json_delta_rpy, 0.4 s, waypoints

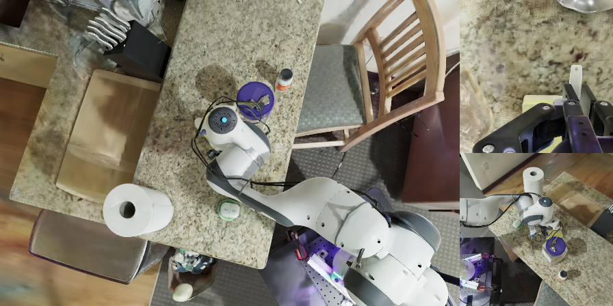R 592 185 51, -1 1 -100, -19 98 1, 10. Camera 407 273 1166, 14 -8 -99, -53 -85 0

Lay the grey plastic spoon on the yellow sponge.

{"arm": {"position": {"x": 0.6, "y": 0.4, "z": -11.9}, "rotation": {"roll": -0.1, "pitch": -0.2, "yaw": 0.1}, "grip": 0.00}}
